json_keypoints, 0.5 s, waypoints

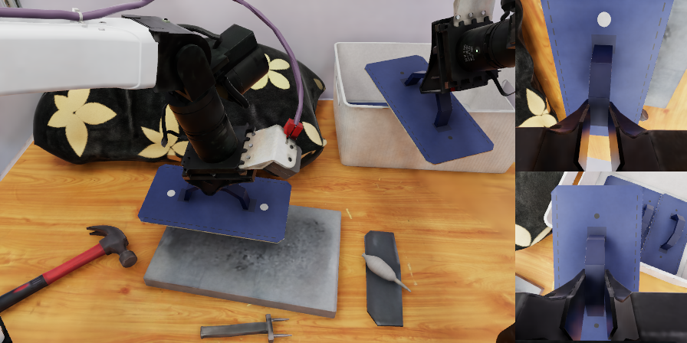R 412 -280 237, 80 27 -54, 33 -94 2, 20. L 277 66 135, 19 -21 -96, -97 13 -22, 20. Camera -155 -23 549, 75 4 -67, 3 -100 -2
{"right": {"points": [315.7, -311.5, 301.0, 405.3, -260.9, 236.1, 418.4, -298.4, 237.0]}, "left": {"points": [253.8, 91.5, 250.3, 257.4, 68.9, 130.8, 296.2, 63.6, 139.7]}}

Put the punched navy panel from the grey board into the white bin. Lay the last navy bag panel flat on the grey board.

{"right": {"points": [401.2, -305.1, 324.4, 509.0, -291.0, 272.6, 509.9, -310.9, 272.8]}, "left": {"points": [265.0, 40.3, 226.5, 253.1, 24.3, 107.7, 272.9, 21.4, 107.8]}}
